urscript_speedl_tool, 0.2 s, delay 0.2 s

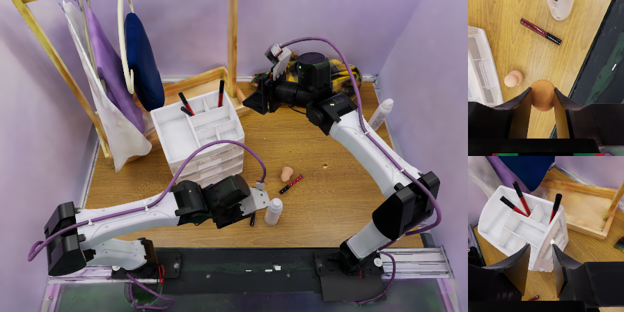R 45 625 539, -82 29 49, 56 24 79, 33. L -9 824 283, 45 85 27, 29 15 -94, 31. Camera 958, 0 87 50, 100 0 0

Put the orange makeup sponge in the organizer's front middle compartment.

speedl(in_tool([-0.096, -0.049, -0.095, 0.04, -0.07, -0.07]), a=5) # right
rq_move(142) # right
speedl(in_tool([0.053, -0.069, -0.048, 0.34, 0.22, -0.31]), a=5) # left
rq_move(177) # left
